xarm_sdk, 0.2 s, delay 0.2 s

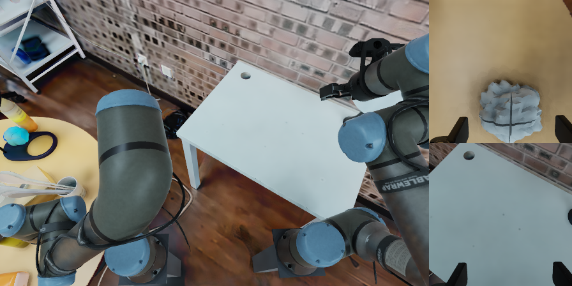R 370 -342 416, 48 -2 -88, -2 -100 1, 87. L 70 546 24, 0 0 -100, -59 -81 0, 88. Camera -81 46 935, 51 -3 -86, -4 -100 2
right.set_servo_cartesian([369.8, -342.4, 416.4, 179.2, -28.9, -0.5])
right.set_gripper_position(847)
left.set_servo_cartesian([70.0, 545.8, 23.7, 179.8, 0.0, -35.9])
left.set_gripper_position(850)

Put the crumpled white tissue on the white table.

left.set_servo_cartesian([70.2, 544.8, -15.0, 179.6, 0.0, -35.9])
left.set_gripper_position(831)
